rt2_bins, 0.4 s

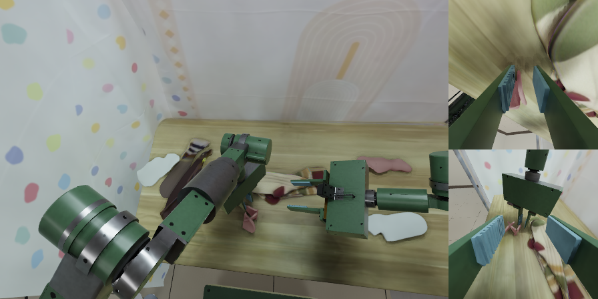R 410 -60 186, 11 88 -47, 99 -12 0, 55. L 423 66 42, -16 -10 -98, 80 -60 -7, 25. Camera 221 16 817, 42 15 -89, 11 -99 -12

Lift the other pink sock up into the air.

0 128 128 128 128 128 128 93 129 127 146 127 127 128 181
